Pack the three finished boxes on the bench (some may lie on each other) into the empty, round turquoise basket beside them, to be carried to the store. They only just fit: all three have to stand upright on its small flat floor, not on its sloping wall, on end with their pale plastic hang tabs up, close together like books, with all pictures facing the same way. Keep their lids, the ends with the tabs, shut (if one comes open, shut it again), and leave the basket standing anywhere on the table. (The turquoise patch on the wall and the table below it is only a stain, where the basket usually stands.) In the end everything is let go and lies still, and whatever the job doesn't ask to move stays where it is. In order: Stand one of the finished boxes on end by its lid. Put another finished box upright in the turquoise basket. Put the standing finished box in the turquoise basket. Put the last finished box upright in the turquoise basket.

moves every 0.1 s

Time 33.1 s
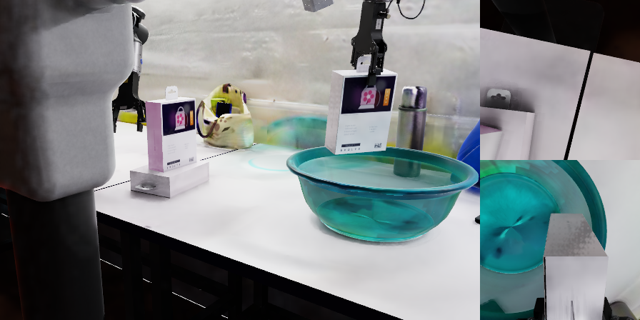C514 R563516476498599516475484595050e537444392 L430551527497593465407510534069e364457525

R502500498
hold
hold
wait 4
R502503495499499499490
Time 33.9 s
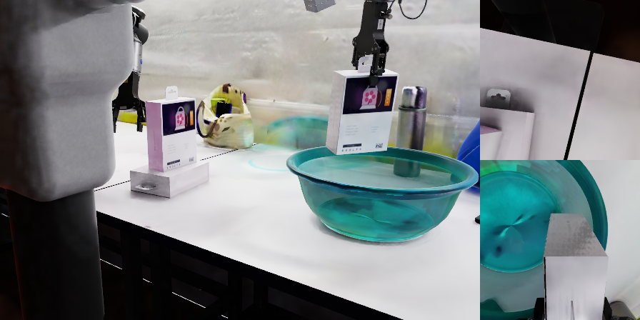C514 R563516475498599516474484595050e537444391 L430551527497593465407510534069e364457525

R504507490499497499490
R504509488499497500490
R504509488499497500490
R503509489499497499490
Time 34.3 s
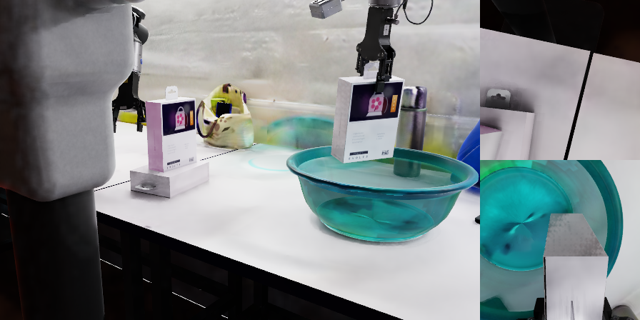C514 R565519471499599515469485594050e537446388 L430551527497593465407510534069e364457525

R502508490
R502507490498498500490
R504507489498496500490
R505508488498496500490
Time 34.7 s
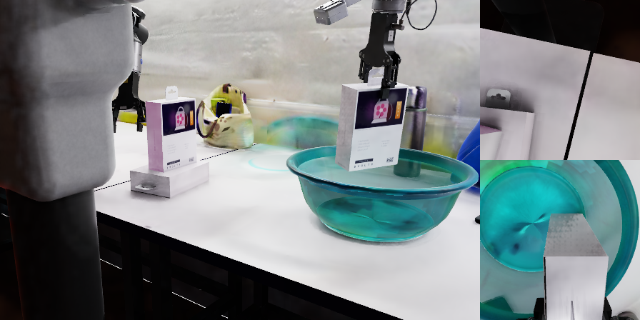C514 R566521467499599513464488592050e538447386 L430551527497593465407510534069e364457525

R505509487498498500490
R505509488498498500490
R504509488498497500490
R504509488498497500490
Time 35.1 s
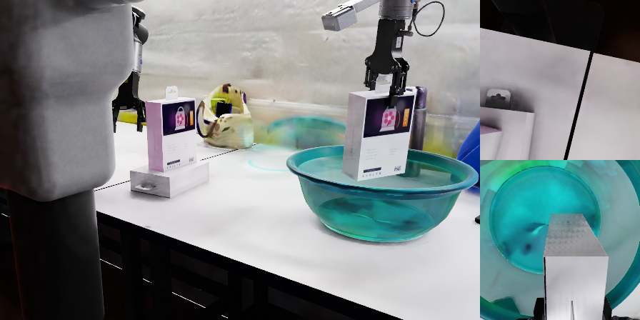C514 R568525462499599510460490591050e538449384 L430551527497593465407510534069e364457525

R503508490498497500490
R503508490498497500490
R503509489498497500490
R504510487498497500490
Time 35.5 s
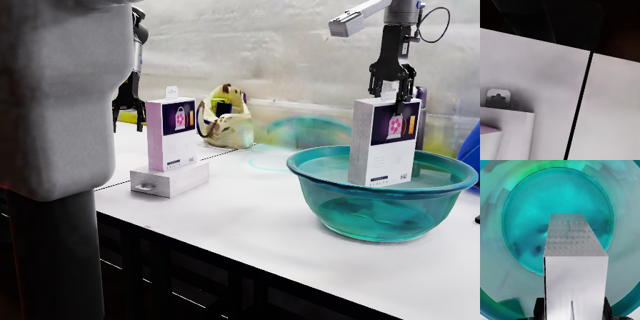C514 R570527458499600508456493589050e538450382 L430551527497593465407510534069e364457525

R504509487497497500490
R504509488497497500490
R505509487498497499490
R505509487498497500490
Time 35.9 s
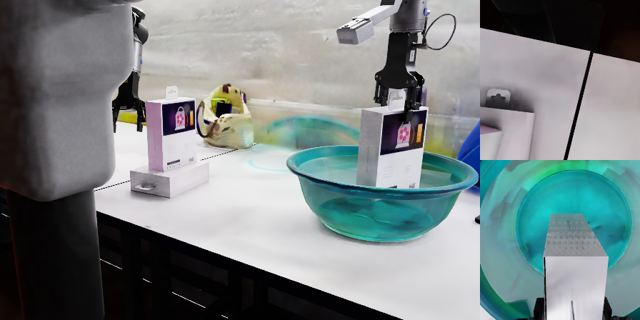C514 R572531453499600504451496587050e539452381 L430551527497593465407510534069e364457525

R502508490498497501490
R502510493
R502512493499499500490
R501512494
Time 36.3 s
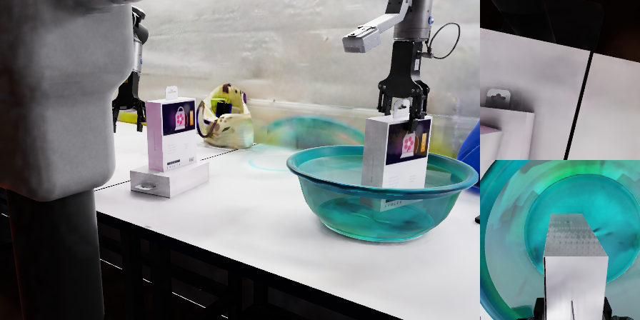C514 R573534450499600503449497586050e539454379 L430551527497593465407510534069e364457525

R501511495499499500490
R501510495
R500509496499499500490
R500509497
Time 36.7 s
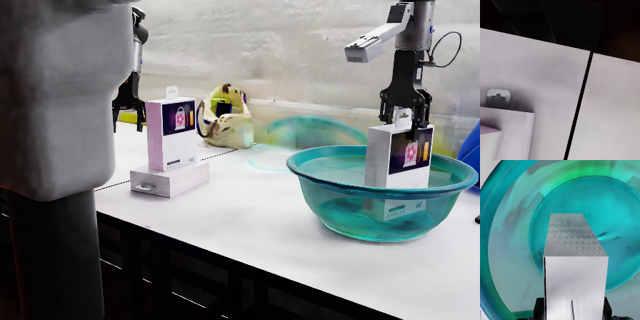C514 R573538448500600502447498585050e540455379 L430551527497593465407510534069e364457525

R500508497499498500490
R500507496
R500505498
R500505499
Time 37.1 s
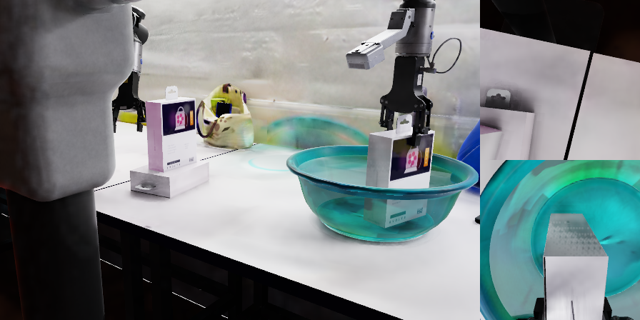C514 R574540447500600501446499584050e540456379 L430551527497593465407510534069e364457525

R500505500
R500505500
R500505500
R500505500
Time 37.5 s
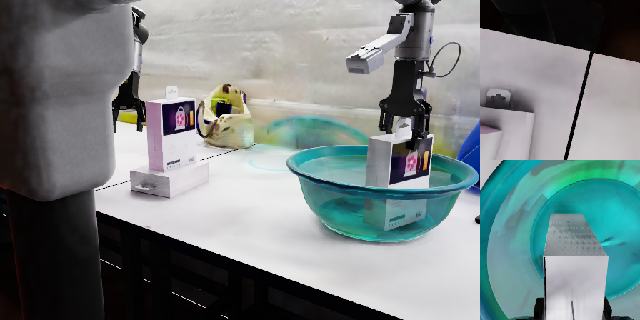C514 R574542447500600501446499584050e540457379 L430551527497593465407510534069e364457525

R500505499
R500505499
R500505500
R500505500
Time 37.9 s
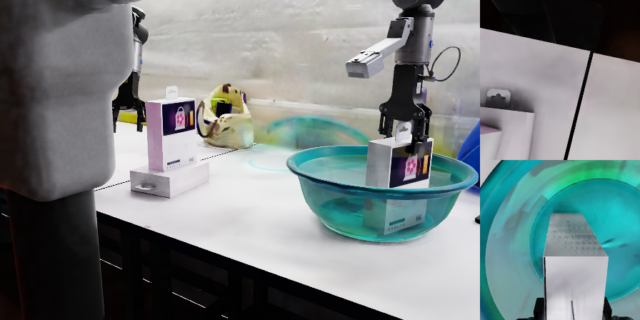C514 R574544447500600501446499584050e540458379 L430551527497593465407510534069e364457525

R500505500e502507499
R500505500e502507499
R500506499
R500504499
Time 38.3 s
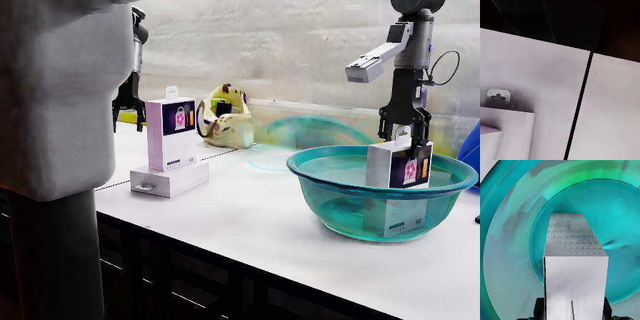C514 R574545447500600501446499584050e541460379 L430551527497593465407510534069e364457525

hold
hold
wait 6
R500502500500500501520
R500502500500500501520
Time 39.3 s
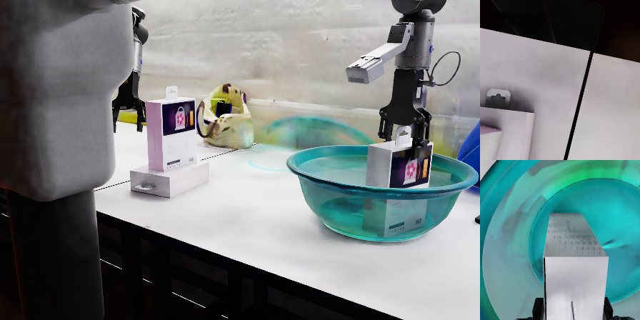C514 R574546447499600501446498584059e541460379 L430551527497593465407510534069e364457525

R499501499499500500517
hold
hold
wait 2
R501488500
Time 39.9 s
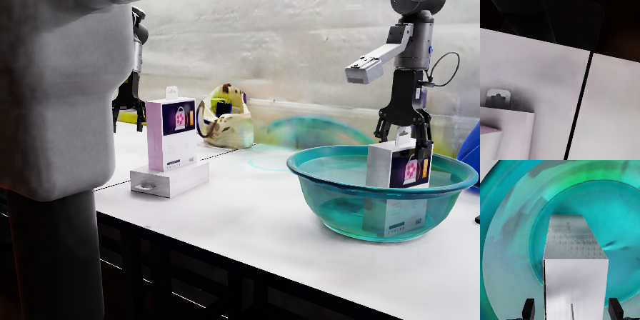C514 R573545447499600500446499584069e540459379 L430551527497593465407510534069e364457525

R501476500
R500464503
R498459505
R497473507502499499500
